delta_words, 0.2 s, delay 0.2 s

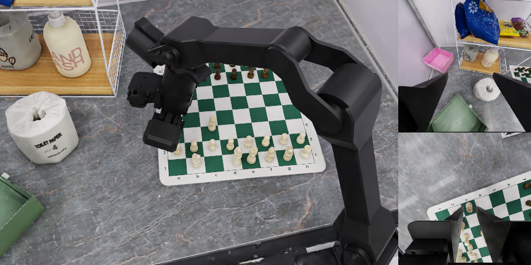R -55 664 452, -18 98 4, 25 1 97, 25. L -397 419 404, -17 64 75, 98 0 21, 86. Camera 712, 0 84 55, 100 -1 0

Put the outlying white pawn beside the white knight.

R down 19 near 1 open 1 L tipaway 0
